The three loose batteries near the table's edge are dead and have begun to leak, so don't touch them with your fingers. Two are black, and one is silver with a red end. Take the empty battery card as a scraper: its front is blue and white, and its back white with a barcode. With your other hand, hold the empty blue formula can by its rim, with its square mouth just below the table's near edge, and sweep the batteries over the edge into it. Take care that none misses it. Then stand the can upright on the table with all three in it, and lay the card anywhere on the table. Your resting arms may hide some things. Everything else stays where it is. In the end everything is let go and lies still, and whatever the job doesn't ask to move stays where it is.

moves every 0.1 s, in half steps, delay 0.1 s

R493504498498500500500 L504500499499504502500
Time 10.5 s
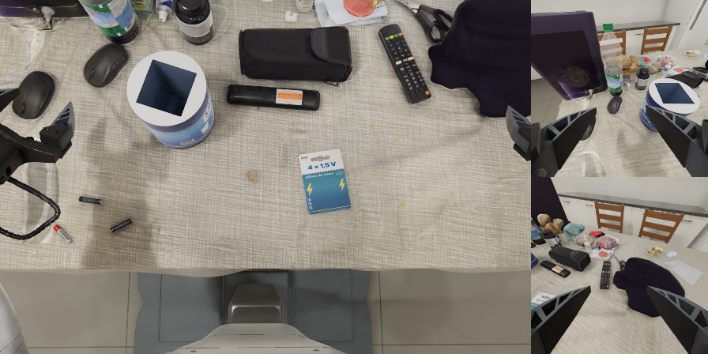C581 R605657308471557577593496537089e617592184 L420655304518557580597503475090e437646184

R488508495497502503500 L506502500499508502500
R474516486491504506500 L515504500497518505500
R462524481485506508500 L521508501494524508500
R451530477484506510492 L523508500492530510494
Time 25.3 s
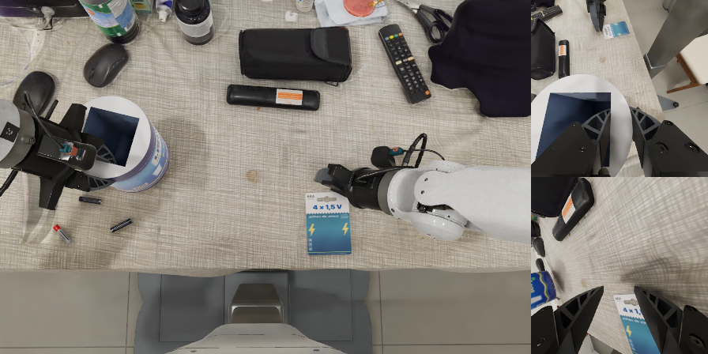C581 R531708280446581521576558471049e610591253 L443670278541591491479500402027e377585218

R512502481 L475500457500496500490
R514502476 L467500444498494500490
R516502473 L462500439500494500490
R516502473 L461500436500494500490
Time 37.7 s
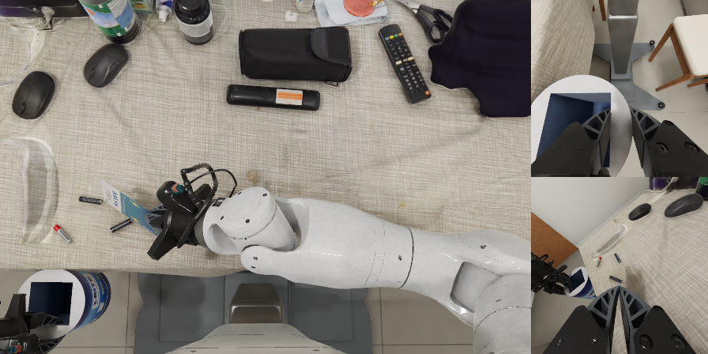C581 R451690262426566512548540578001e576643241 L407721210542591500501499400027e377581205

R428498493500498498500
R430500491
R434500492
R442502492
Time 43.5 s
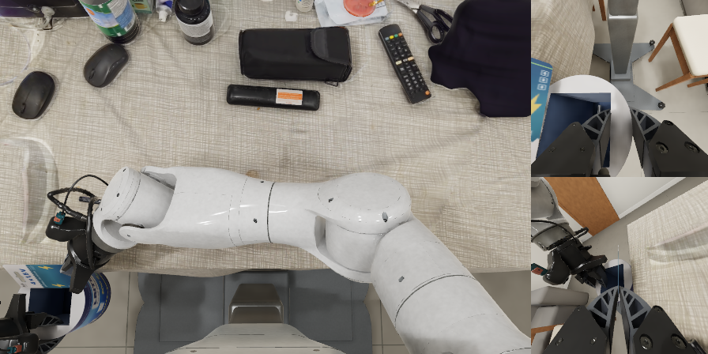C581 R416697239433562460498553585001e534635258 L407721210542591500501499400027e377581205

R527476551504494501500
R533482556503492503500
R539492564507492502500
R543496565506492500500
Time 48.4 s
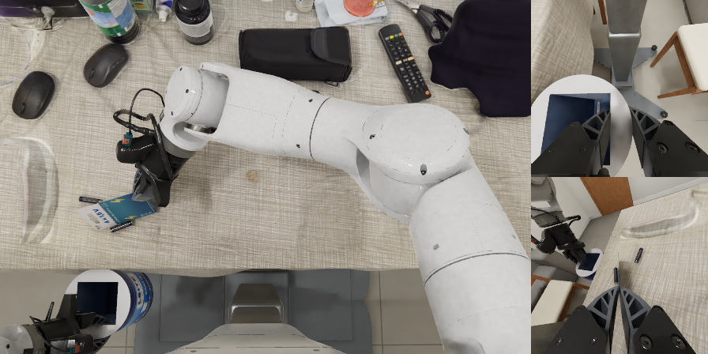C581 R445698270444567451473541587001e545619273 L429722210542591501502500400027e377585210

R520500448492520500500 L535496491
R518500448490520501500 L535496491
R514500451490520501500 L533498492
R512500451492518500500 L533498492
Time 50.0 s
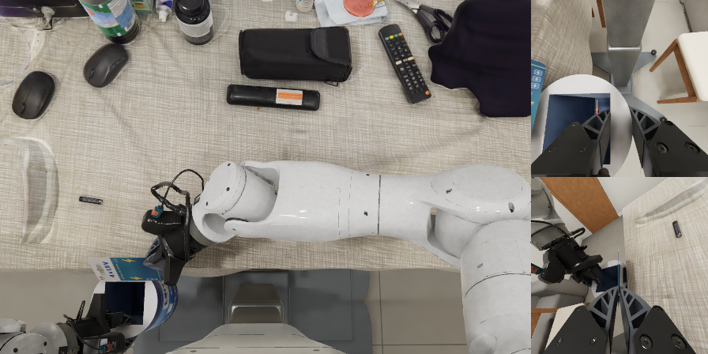C581 R451700241432562461499552585001e568633260 L441722210542591500501499400027e378590216

R502500485 L504498501
R502500491 L502498501
R500492500
R501482504
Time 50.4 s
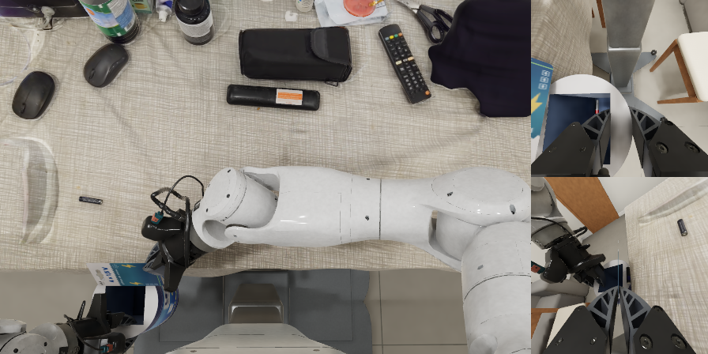C581 R451699239432562461498552585001e569633260 L442721210542591500501499400027e378590216

R493472520
R487470530500502500500
R476476545502504501500
R472486552506504500500
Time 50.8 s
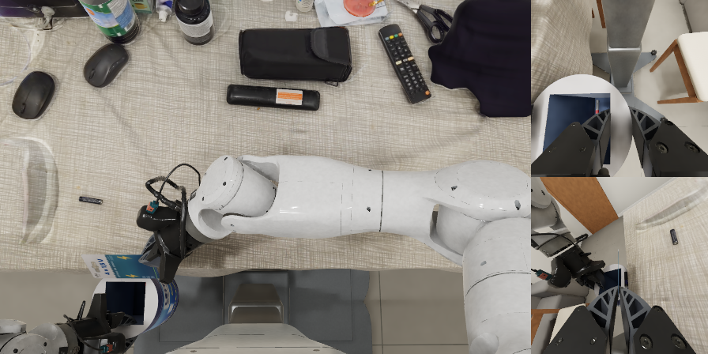C581 R449694244432562462499552586001e568631262 L442721210542591500501499400027e378590216

R470492559506504499500e468482527
R467494558506502499500e464480528
R468496560506502500500
R467496558506504500500
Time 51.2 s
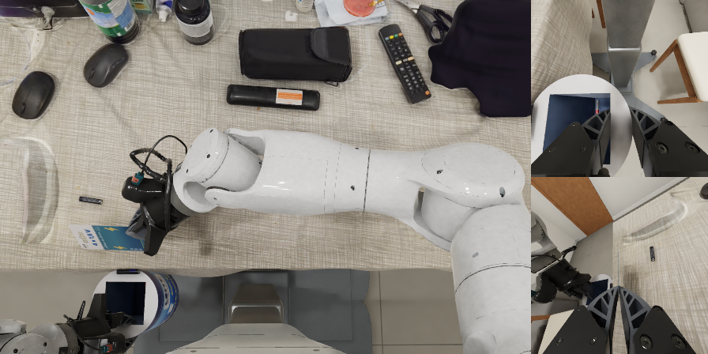C581 R444693257431564467502548588001e562629266 L442721210542591500501499400027e378590216

R470496553508504500500
R472496544508504500500
R478496535506504499500
R483496529506504499500
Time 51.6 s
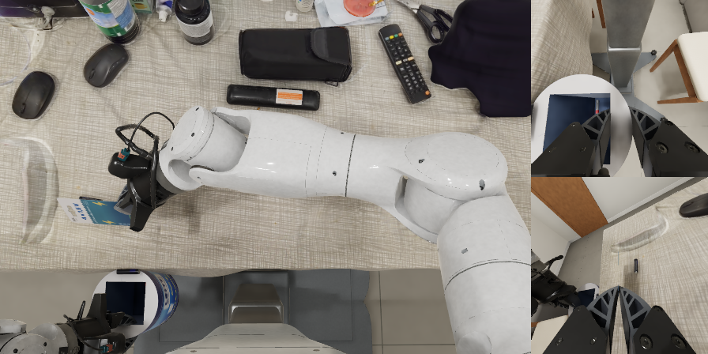C581 R438692267430566473505543590001e557627268 L442721210542591500501499400027e378590216

R486498526506504500500
R486500524506504500500
R486498524506504500500
R485496522508502500500
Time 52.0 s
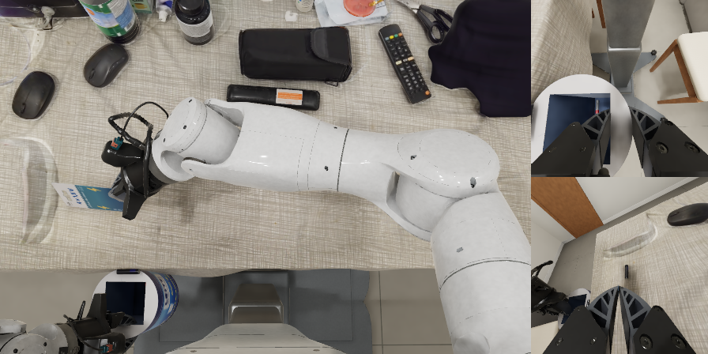C581 R435692273429567478508538592001e554626269 L442721210542591500501499400027e378590216

R487498522508502498500
R488498517506502499500
R489498515504502499500
R494500508
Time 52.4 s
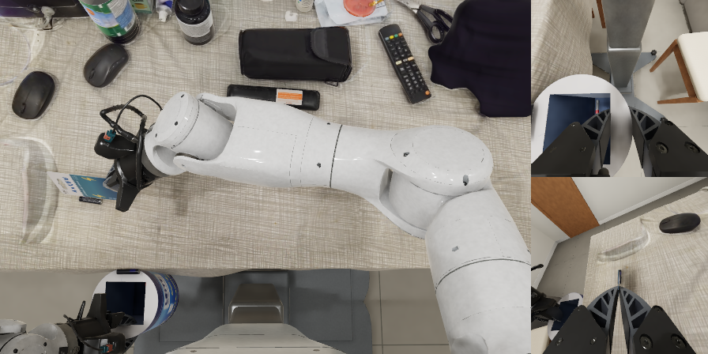C581 R433691277429569482510534594001e552625270 L442721210542591500501499400027e378590216

R495500505
R496500507502502500500
R494498508
R491498506502502501500
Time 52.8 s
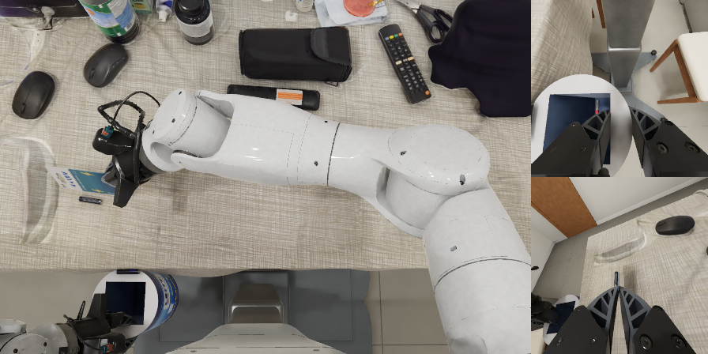C581 R432691279429569484511533594001e551625270 L442721210542591500501499400027e378590216

R495500503
R496500501
R497502503
R496500501
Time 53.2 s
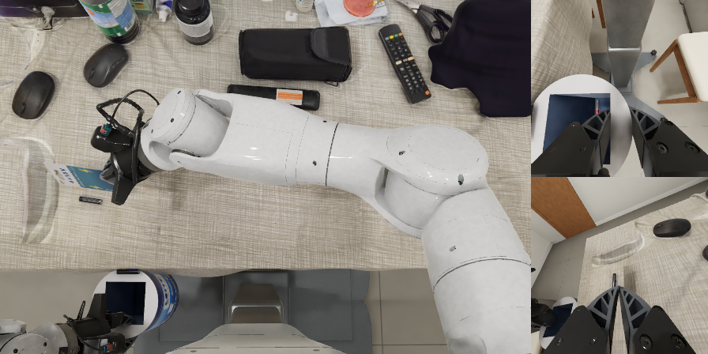C581 R432691280429569486512531594001e550625270 L442721210542591500501499400027e378590216

hold
R497500497
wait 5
L500500502502500501490
hold
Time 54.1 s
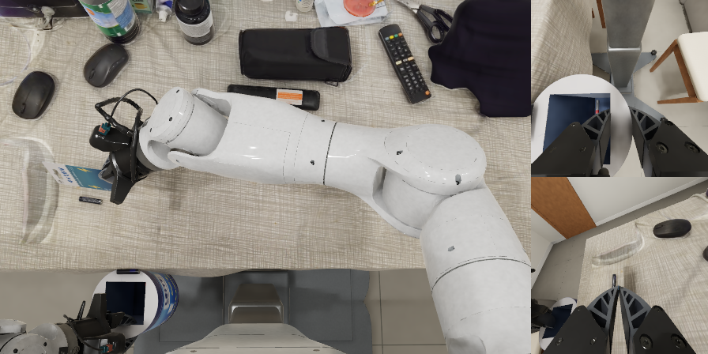C581 R431691280429569486511532594001e550625270 L442721210542591500501500400027e378590216

L500500502503500503490
L498502500503500505490
L498502500505500505490
L498502500505500505490
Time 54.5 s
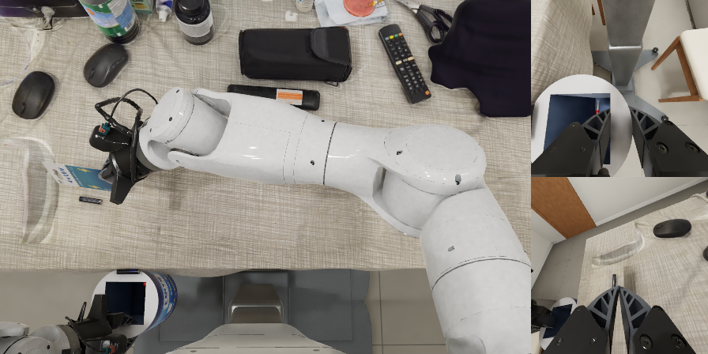C581 R431691280429569485511532594001e550625270 L441722210540592502501502400027e378591216

L498502500506500507490
L498502500504502507490
L500502498503502505490
L500502498503500503490
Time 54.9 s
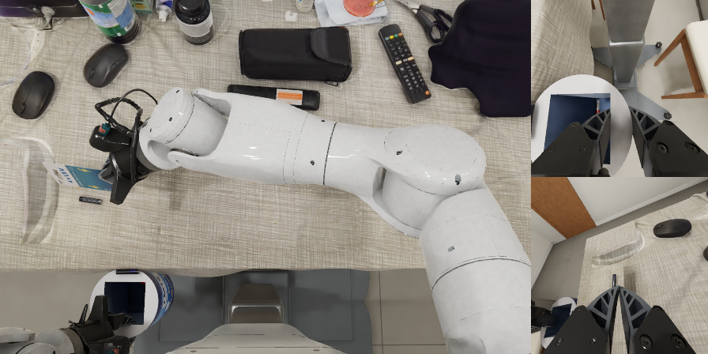C581 R431691280429569485511532594001e550625270 L441722211536593504501504400027e378591217

L500502498503500503490
hold
L500500498502500501490
hold
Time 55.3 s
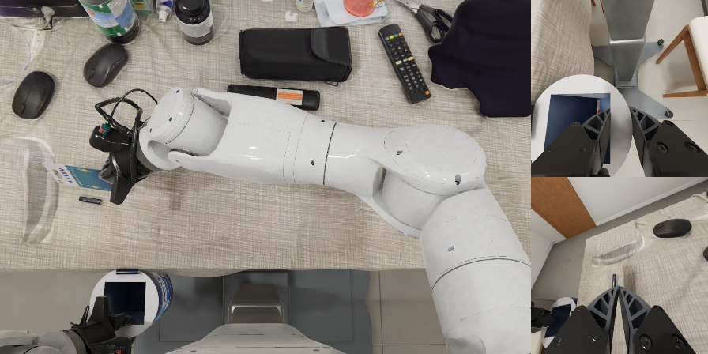C581 R431691280429569485511532594001e550625270 L441722211534594506501507400027e378592217

hold
hold
hold
R504500493
R509500487
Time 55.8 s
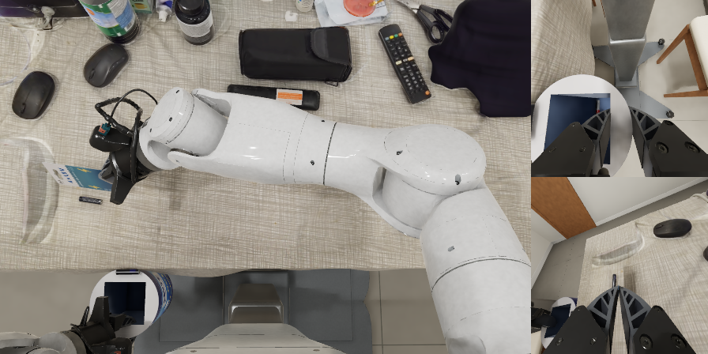C581 R431691280429569485511532594001e550625270 L441722211534594507501507400027e378592217

R520502472498496499500
R527504460494494500500
R534504448492494500500 L500498500
R537504443492494500500
